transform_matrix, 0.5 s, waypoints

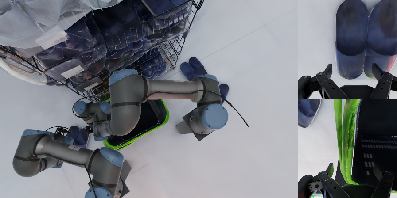R 320 234 422, -43 6 -90, -9 -100 -2, 87. L 462 601 112, -9 10 -99, -76 -64 0, 87. Camera 96 -12 1729, 17 -11 -98, -56 -83 0
right matrix: 0.898 -0.090 -0.430 0.320 -0.073 -0.996 0.057 0.234 -0.433 -0.020 -0.901 0.422; gripper: 0.087
left matrix: 0.638 -0.765 -0.086 0.462 -0.758 -0.644 0.104 0.601 -0.135 -0.001 -0.991 0.112; gripper: 0.087

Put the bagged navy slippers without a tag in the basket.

right matrix: 0.904 -0.090 -0.417 0.327 -0.039 -0.991 0.130 0.228 -0.425 -0.101 -0.900 0.449
left matrix: 0.638 -0.766 -0.085 0.461 -0.759 -0.643 0.102 0.599 -0.133 0.000 -0.991 0.106; gripper: 0.088
